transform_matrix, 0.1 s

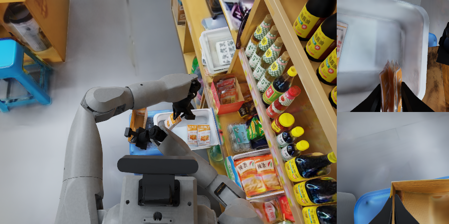R 422 178 57, 6 68 -73, 99 -12 -3, 3. L 516 -51 156, -44 33 -83, -19 87 45, 24. Camera 27 -33 1287, 42 2 -91, 1 -100 -2
right matrix: 0.111 0.992 0.060 0.422 0.718 -0.121 0.685 0.178 0.687 -0.033 -0.726 0.057; gripper: 0.003
left matrix: -0.876 -0.186 -0.445 0.516 -0.355 0.873 0.334 -0.051 0.326 0.451 -0.831 0.156; gripper: 0.024

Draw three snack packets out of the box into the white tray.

right matrix: 0.112 0.992 0.060 0.422 0.718 -0.123 0.685 0.178 0.687 -0.033 -0.726 0.057; gripper: 0.000
left matrix: -0.879 -0.174 -0.443 0.517 -0.343 0.877 0.336 -0.057 0.330 0.448 -0.831 0.141; gripper: 0.021
